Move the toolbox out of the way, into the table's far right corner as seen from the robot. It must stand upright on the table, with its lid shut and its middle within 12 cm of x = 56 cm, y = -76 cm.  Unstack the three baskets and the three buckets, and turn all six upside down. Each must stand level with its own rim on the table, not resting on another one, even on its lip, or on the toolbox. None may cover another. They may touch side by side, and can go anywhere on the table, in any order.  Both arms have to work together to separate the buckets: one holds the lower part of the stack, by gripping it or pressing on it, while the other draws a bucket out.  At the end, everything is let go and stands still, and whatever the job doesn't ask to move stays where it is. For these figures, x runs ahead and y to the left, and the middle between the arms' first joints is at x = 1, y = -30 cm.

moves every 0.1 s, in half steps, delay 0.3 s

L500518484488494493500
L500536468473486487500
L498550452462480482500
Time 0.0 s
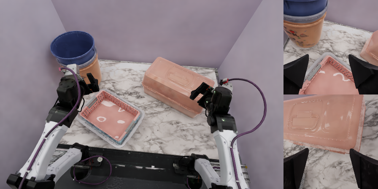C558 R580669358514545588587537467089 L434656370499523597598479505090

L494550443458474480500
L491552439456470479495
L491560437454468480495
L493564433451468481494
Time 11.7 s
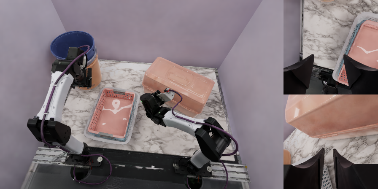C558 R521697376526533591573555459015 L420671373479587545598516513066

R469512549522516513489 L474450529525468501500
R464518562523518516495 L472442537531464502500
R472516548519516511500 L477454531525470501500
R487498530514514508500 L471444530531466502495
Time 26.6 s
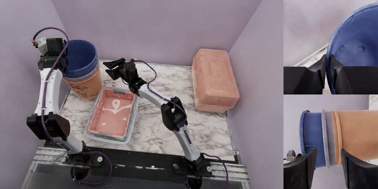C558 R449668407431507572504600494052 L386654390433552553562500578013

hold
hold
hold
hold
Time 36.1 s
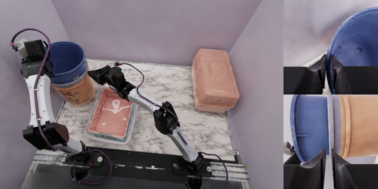C558 R429665390421504561503600497011 L373646377429549551557498582012

L550360538569516494490
L549366540567516493490
L553352536573518494490
L554362538571518493490
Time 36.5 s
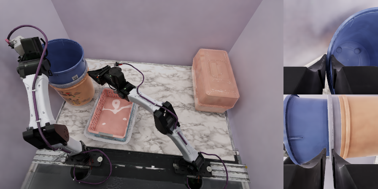C558 R429665390421504561503600497011 L373641376429547552557497582012

L553368540570518492490
L558350531575518495490
L559354534573518494490
L558360536573518494490
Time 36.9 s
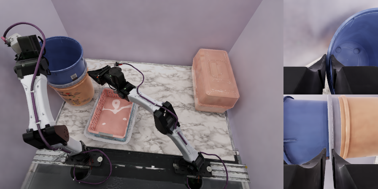C558 R429665390421504561503600497011 L374637375428545553557496582012

L552368537571518493490
L554354527576518493490
L554354527576518493490
L556356528576520493490
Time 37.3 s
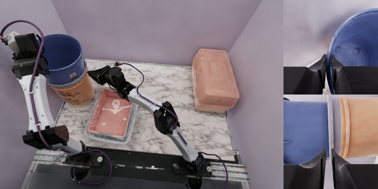C558 R429665390421504561503600497011 L374633374428544553557494582012

L556364530574520492490
L557370533571520493490
L557370533571520493490
L557370533571520493490
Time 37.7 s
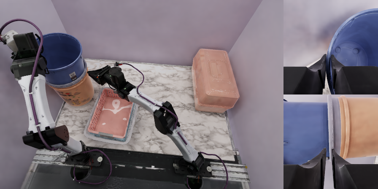C558 R429665390421504561503600497011 L374632373427543554557494582012

L554350518577518494490
L550346501577516494490
L542354492573516494490
L536372491566514494490
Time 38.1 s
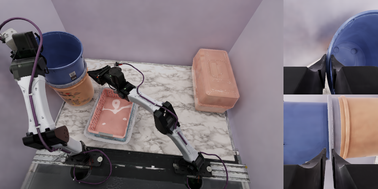C558 R429665390421504561503600497011 L377625372428537558559488580012

L534390494557516494490
L532398497555516493490
L530398496555516493490
L524418510549516491490
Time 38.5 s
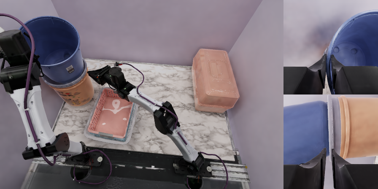C558 R429665390421504561503600497011 L381609363428523565560475576012

L522434522542516492490
R500500500500500500526 L539432553538526502490
R500500500500500500526 L555424576537534512490
R500500500500500500519 L558422583536536514490
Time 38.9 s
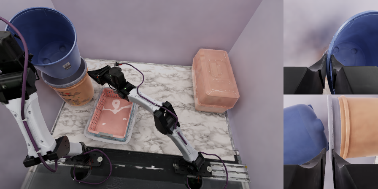C558 R429665390421504561503600497011 L382601357427515567561469573012

R526496492 L569410589539540520490
R551492483 L572402588542538524490
R556492479 L565408584541536521490
R565452471506500506500 L575410583540536523490
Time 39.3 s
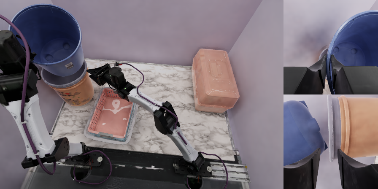C558 R429666390421505561503600496037 L388597360434510574570473566012

R573420471512502511500 L578410580539536525490
R571426470510502510500 L578414577537534524490
R570424467509504508500 L583416576537536524490
R566428466508504507500 L583422576537534524490
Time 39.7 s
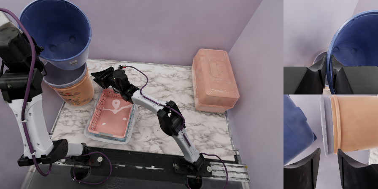C558 R437667386422509562506600493037 L396591367442499581580483557012

R564444465505504503500 L585430577534534525490
R548464477 L572440567532528516490
R545472482 L564442560531526511490
R539486488501504498500 L560446556530524508490
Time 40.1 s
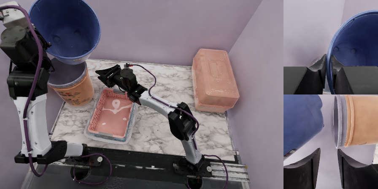C558 R446656381422504563503600496037 L404587371451490587587493549012

R538498487 L561454558528524507490
R535496488500504496500 L561460558526524506490
R534496490 L557464556526524503490
R530502492500506496500 L554464554525522501490
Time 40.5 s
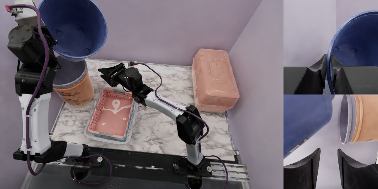C558 R451649377423501563500600498037 L409584375457484589590502544012

R526510494499506495500 L552464549526522499490
R524516498499506495500 L551464548526522499490
R523516497497504494500 L551464548527524497490
R523514497499504495500 L552464546525524496490
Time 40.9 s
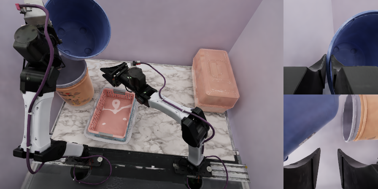C558 R455644375423499564499600500037 L413584377460482590591508541012

R520514498499504495500 L548466544526524494490
R516516500499504495500 L547466543525524493490
R513520505499504495500 L543466541526522492490
R510524506497502494500 L541466540526522492490
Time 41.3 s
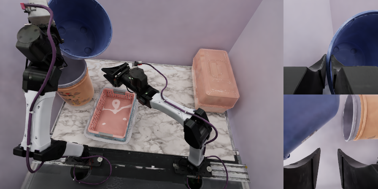C558 R457643374424499565499600500037 L415584378462481591591511540012

R510526506497502494500 L542466539526522492490
R510526506497502494500 L542466539526522492490
R507522504499502495500 L540466535526522492490
R504512500 L535466527524520491490
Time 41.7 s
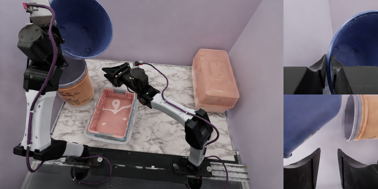C558 R457643374424499565499600500037 L415584379462481591591511540012

L523462511523516492490
R501496498 L514456496522510494490
R501496498 L504458489519506495490
L498466487515502497490
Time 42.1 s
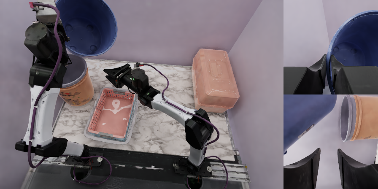C558 R458646374425502566501600498037 L419585385468479593594508534012

L495476488510498499490
L494486487505498499490
L493492489
L493498492
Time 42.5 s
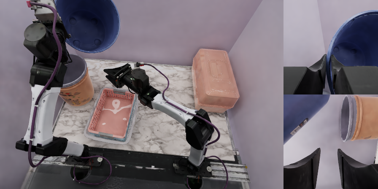C558 R459645374425502566501600499037 L421581385471473592595504531012

L493498492
L495498493
L495498493
L495498493
L495500493
L497500494
hold
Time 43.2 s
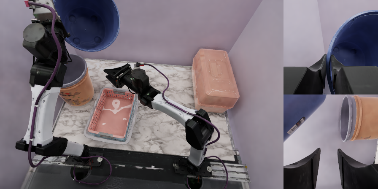C558 R459646374425502566502600499037 L421580385471472591595503531012

hold
hold
hold
hold
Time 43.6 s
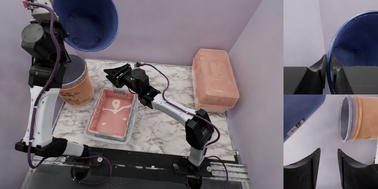C558 R459646374425502566502600499037 L420579383470472591595503532012

hold
hold
hold
R520482486 L525506512500502512490
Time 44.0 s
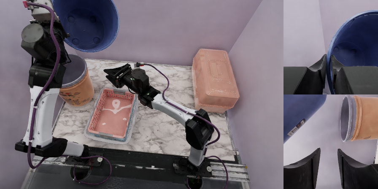C558 R459646374425502566501600499037 L420580383470472591595503532012

R541464473502504501500 L552514521501506522490
R560446461502506501500 L574522532501510531490
R553444468503506502500 L561520531501508526490
R555446469503506502500 L557520529503506527490
R554468471501506498500 L560516524506504529490
R559488470497508494500 L578524529506506534490
